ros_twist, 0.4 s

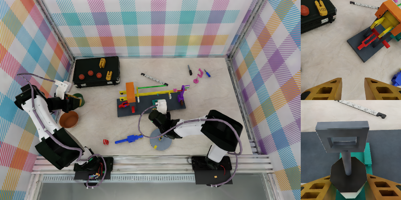R 289 -38 68, 85 15 -51, 15 -99 -3, 30. L 257 355 239, 54 -55 -64, -51 -82 27, 24. Camera -163 1 960, 50 1 -87, -1 -100 -1

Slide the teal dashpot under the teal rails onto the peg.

right_twist: {linear: {x: 0.005, y: 0.006, z: -0.018}, angular: {x: 0.00, y: 0.00, z: 0.01}}
right_gripper: {position: 0.000}
left_twist: {linear: {x: 0.000, y: 0.000, z: 0.000}, angular: {x: 0.00, y: 0.00, z: 0.00}}
left_gripper: {position: 0.024}
